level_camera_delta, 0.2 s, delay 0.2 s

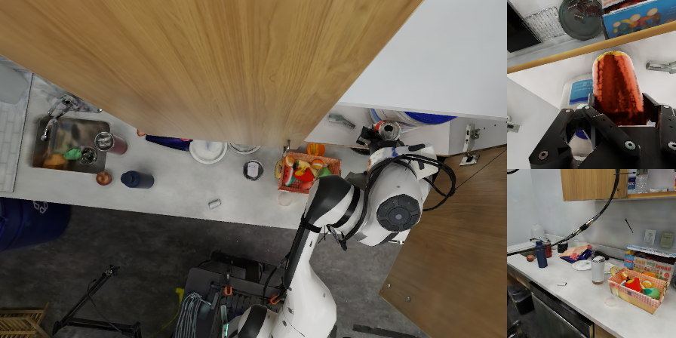R 337 766 159, 28 78 56, -90 2 42, 66. Camera 1357, -1 100 9, 100 1 0

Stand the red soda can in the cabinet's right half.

R492505512502498502499
